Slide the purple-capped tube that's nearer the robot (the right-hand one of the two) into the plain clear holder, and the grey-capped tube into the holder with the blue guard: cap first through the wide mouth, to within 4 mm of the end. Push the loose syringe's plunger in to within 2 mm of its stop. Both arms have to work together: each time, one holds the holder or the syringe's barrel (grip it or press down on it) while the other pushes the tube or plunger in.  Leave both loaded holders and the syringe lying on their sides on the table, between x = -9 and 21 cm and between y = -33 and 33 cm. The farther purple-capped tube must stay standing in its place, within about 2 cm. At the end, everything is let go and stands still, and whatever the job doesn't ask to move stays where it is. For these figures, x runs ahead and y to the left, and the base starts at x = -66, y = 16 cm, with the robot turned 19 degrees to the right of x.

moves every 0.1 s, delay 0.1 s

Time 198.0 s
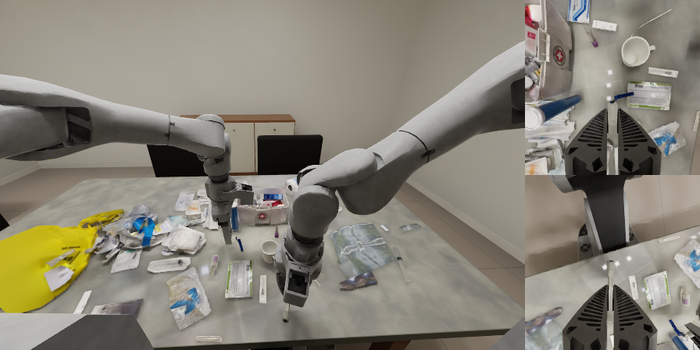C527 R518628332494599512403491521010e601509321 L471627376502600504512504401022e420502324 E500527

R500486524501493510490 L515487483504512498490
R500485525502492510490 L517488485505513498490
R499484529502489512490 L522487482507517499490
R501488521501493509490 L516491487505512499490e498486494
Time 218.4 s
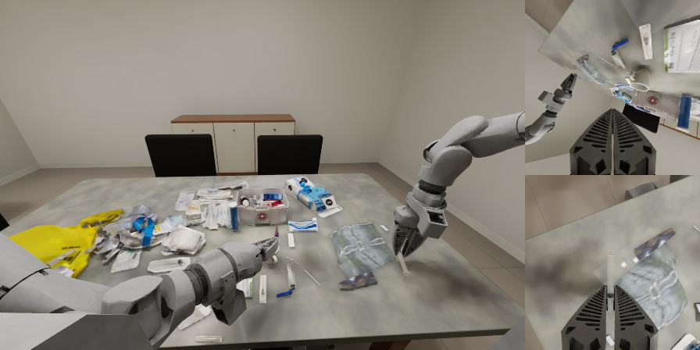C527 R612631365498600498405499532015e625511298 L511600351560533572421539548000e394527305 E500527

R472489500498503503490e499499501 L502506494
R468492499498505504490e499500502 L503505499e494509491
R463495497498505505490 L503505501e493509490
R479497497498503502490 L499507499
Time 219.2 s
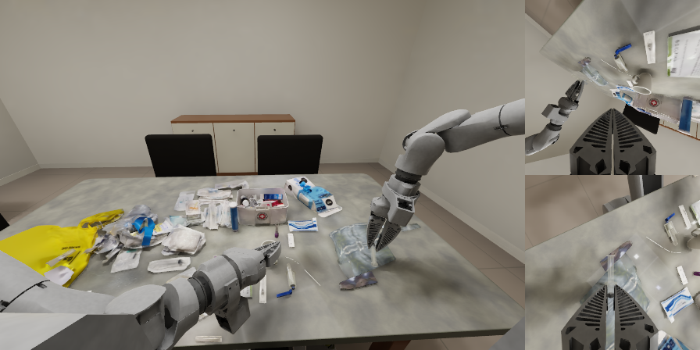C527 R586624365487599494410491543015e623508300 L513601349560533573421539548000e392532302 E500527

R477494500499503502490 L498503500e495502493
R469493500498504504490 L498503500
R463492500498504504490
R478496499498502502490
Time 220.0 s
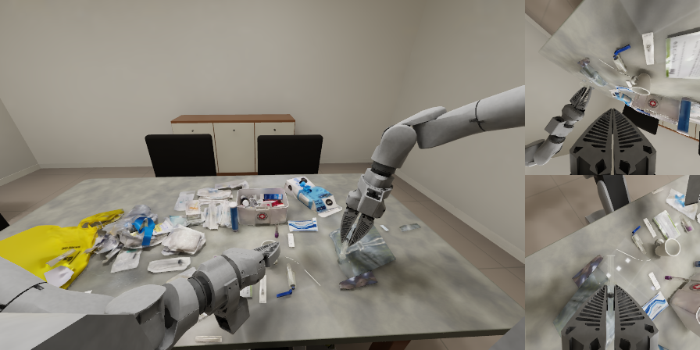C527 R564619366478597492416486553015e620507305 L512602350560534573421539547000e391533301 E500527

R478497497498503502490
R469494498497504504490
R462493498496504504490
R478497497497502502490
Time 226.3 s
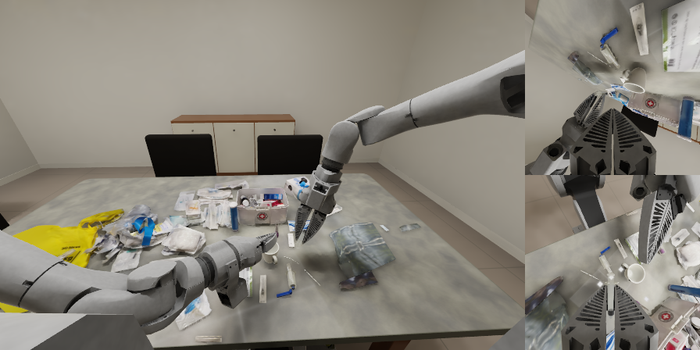C528 R531618366476596487411483543015e605508319 L509606363561534572421540547000e391528301 E500527

R506508503504488496490 L474499523
R507510503503486495490 L480497519
R509512504504483494490 L484499515
R510514503504481494490e487511509 L489500510
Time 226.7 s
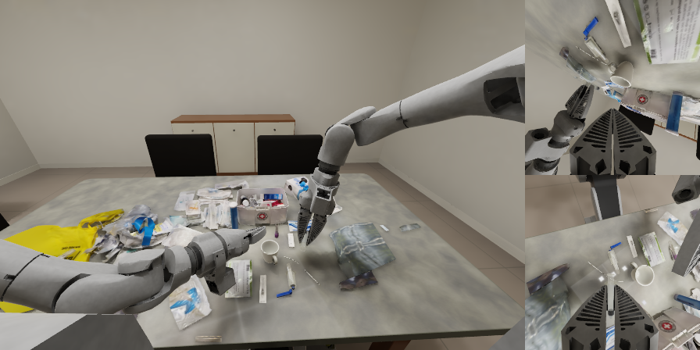C528 R534621367484598488404487526015e602509321 L502605369560534572421540547000e388525296 E500527

R510513503504481494490e487512509 L494500505
R512515502502481493490 L497501501
R511515502502480493490 L498501501
R508518502503483495490 Le503496504
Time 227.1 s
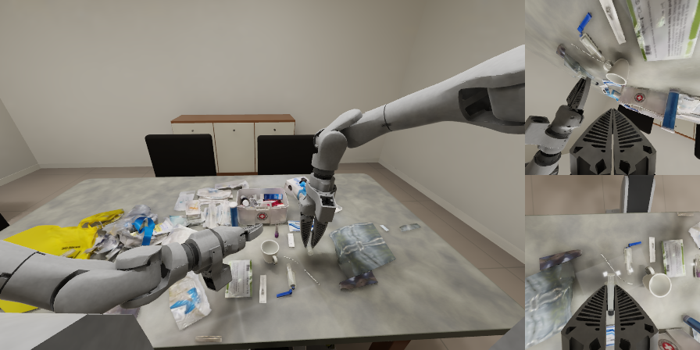C528 R540627369497599490400497496015e597513324 L500605371560534572421539547000e387524295 E500527

R507520501504486496490 Le503496505
R503513500503492498490 L499497503
R499512499503496499490 L498500502
R500513502505498500490 L499501501
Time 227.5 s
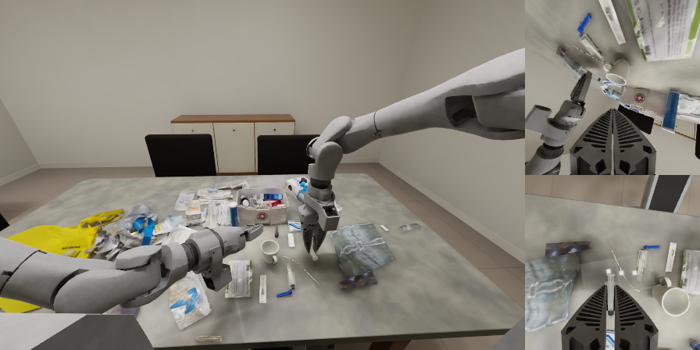C528 R542633369502600494401501483015e595515326 L500605371560534572421539547000e388523296 E500527

R500513501505499501490
R501511501504500501490
R501510502504500500490
R502507502
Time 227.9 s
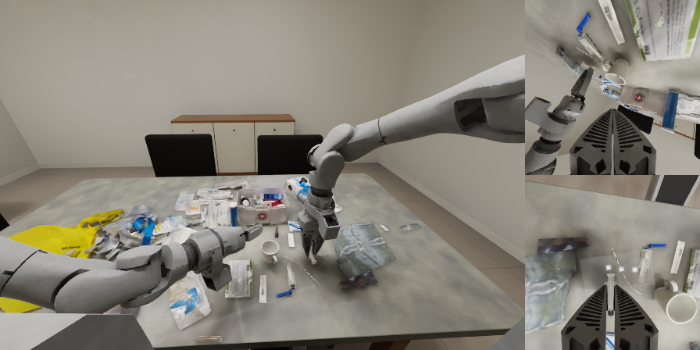C528 R541637369501600499402501481015e598516324 L500605371560534572421539547000e388523296 E500527

R502507501502500500490
R502508502503500500490
R502509501503500500490
R501507501
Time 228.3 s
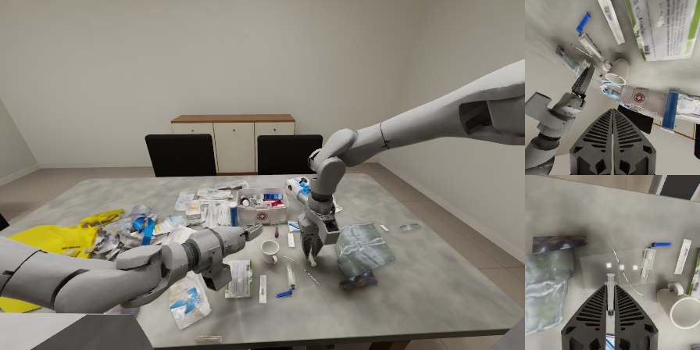C528 R541640369501600503402501481015e600516323 L500605371560534572421539547000e388523296 E500527

R502505501
R502503502e504504498
R502502502e504504498
R501501502
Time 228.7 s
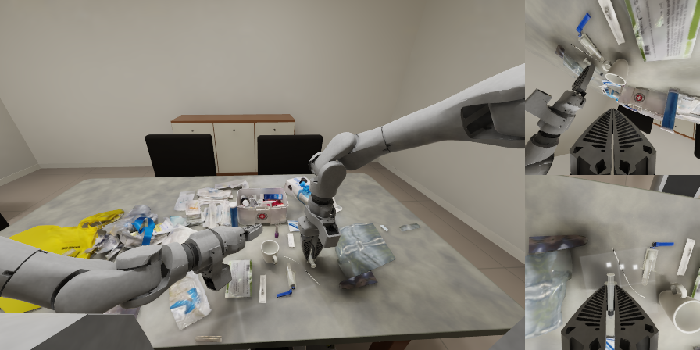C528 R541641369500600503402501482015e600517323 L500605371560534572421539547000e388523296 E500527

R502501502
R501500502
hold
hold
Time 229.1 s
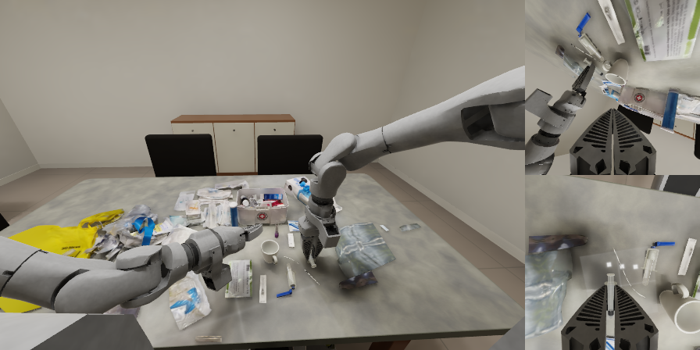C528 R542641369501600504402501481015e600518323 L500605371560534572421539547000e388523296 E500527

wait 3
R500500500501500500528 L500500500500500500540
R500500500501500500528 L500500500500500500540
R500500501501501501521 L500500500500500500528
L500500500500500500507
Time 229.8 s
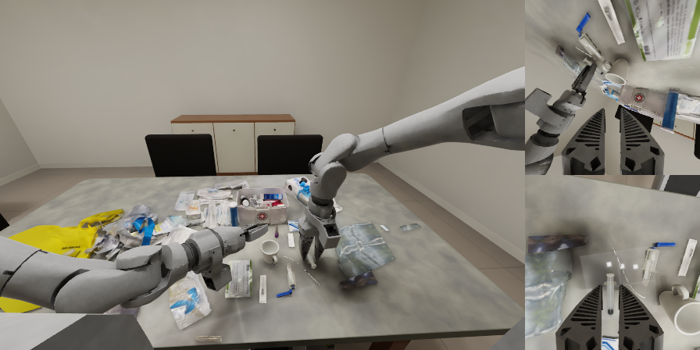C528 R542641369501600504402501481039e601518323 L500605371560534572421539547036e388523296 E500527

hold
hold
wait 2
R502485499
R503470499
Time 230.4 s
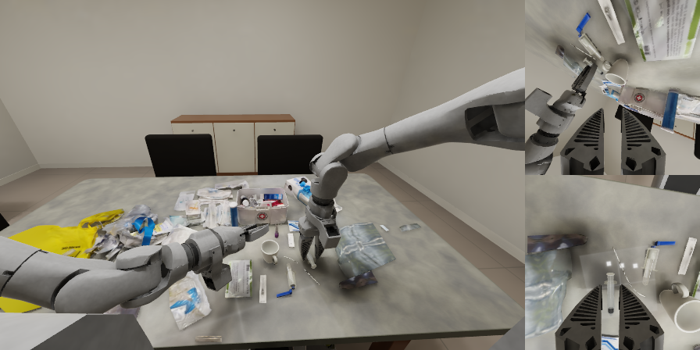C528 R542640369500600505402501482040e602517322 L500605371560534572421539547040e388523296 E500527

R503468498
R505467498
R507466498
R508468499
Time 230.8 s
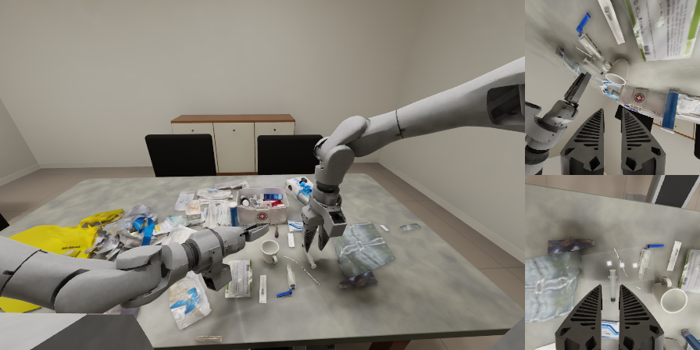C528 R544628369500600505402501482040e604511320 L500605371560534572421539547040e388523296 E500527

R508474499
R507479498
R507483498
R506487498
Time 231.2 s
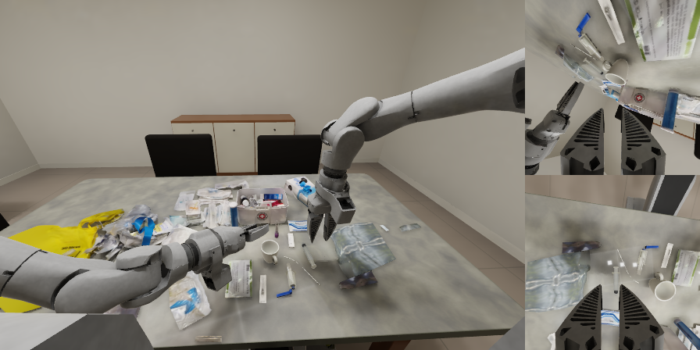C528 R547618369500600506402501482040e607506317 L500605371560534572421539547040e388523296 E500527

R505490497
R504493497
R504494497
R504494497
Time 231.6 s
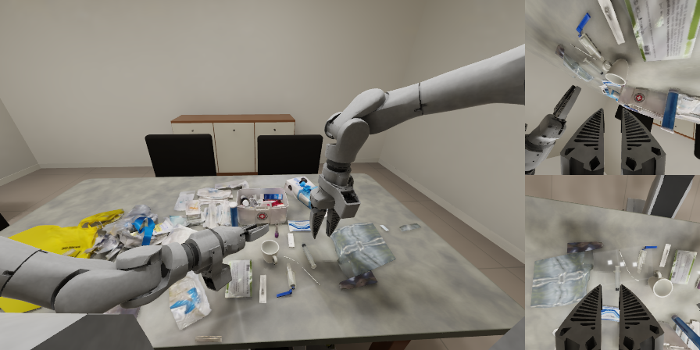C528 R548615369500600506402501482040e608504316 L500605371560534572421539547040e388523296 E500527

R504494497
R504494497
R503496497
R502498497e501504500
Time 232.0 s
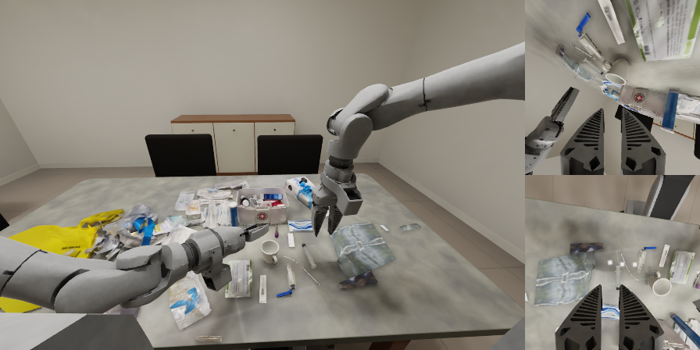C528 R549612369500600506402501482040e608504315 L500605371560534572421539547040e388523296 E500527

R502500497e500505501
R500501496
R499501496
R499501497
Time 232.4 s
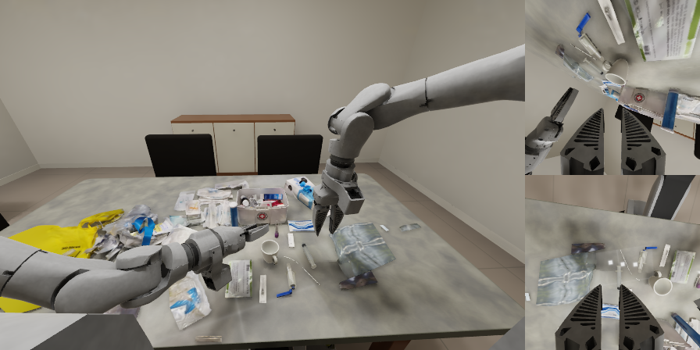C528 R550612369500600506402501482040e609504315 L500605371560534572421539547040e388523296 E500527

R500501498
hold
hold
hold
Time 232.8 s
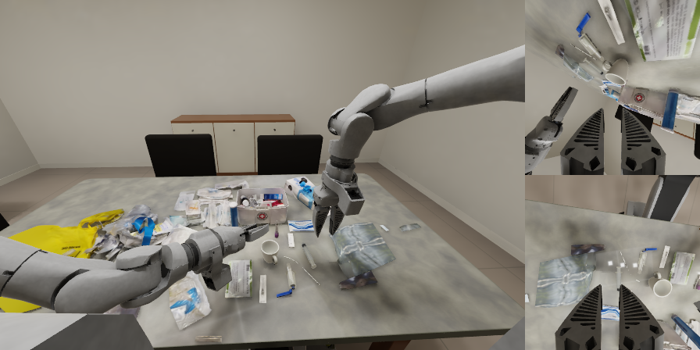C528 R550612368500600505402501482040e609504315 L500605371560534573421539547040e388523296 E500527

hold
hold
hold
hold
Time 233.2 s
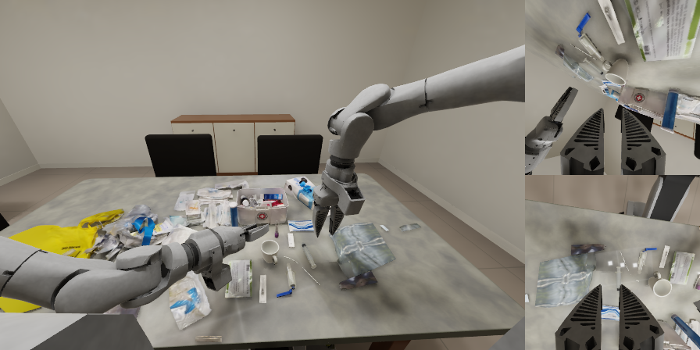C528 R550612369500600505402501482040e609504315 L500605371560534573421539547040e388523296 E500527

hold
hold
hold
hold
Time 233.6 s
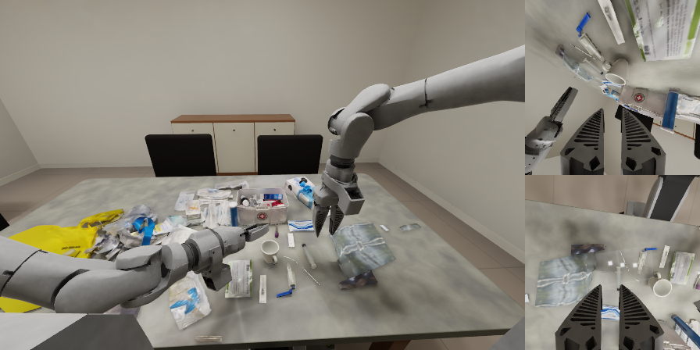C528 R550612369500600505402501482040e609504315 L500605371560534573421539547040e388523296 E500527

hold
hold
hold
hold
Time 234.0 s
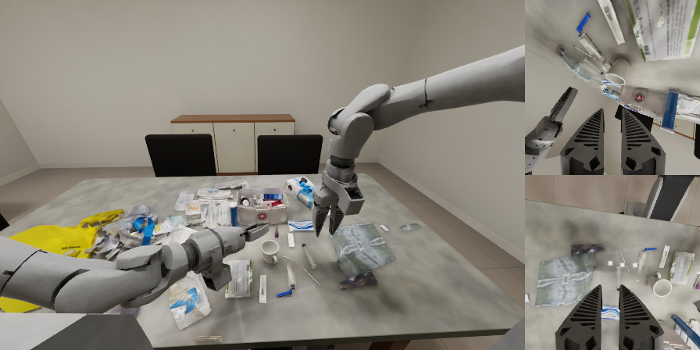C528 R550612369500600505402501482040e609504315 L500605371560534573421539547040e388523296 E500527

done
